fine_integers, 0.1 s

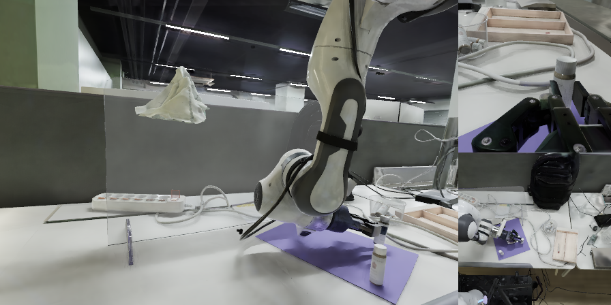R 423 -277 59, -23 -94 -24, -97 22 5, 21. Camera 47 317 297, 92 -39 -10, -38 -92 5
42256,-27737,5856,12175,-14702,8958,2104

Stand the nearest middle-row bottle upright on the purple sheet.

42250,-28186,5167,12289,-14543,9247,0
